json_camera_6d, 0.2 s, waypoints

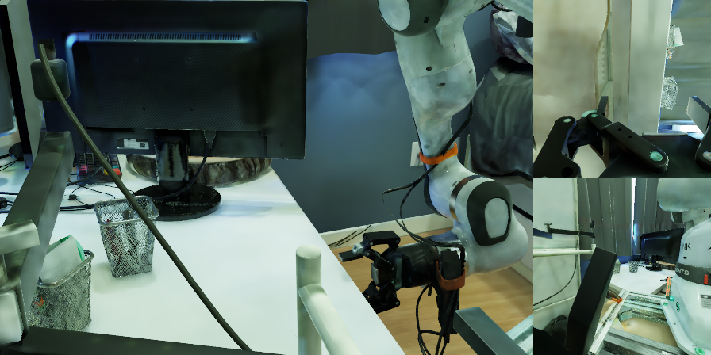R 125 176 998, -97 17 -20, -9 -92 -39, 88. Camera 514, 0 -93 -36
{"arm": {"position": [0.125, 0.176, 0.998], "rotation": [0.246, 0.355, -0.902, -0.085, -0.919, -0.385], "gripper": 0.088}}

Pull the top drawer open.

{"arm": {"position": [0.102, 0.183, 0.992], "rotation": [0.256, 0.348, -0.902, -0.118, -0.915, -0.387], "gripper": 0.088}}
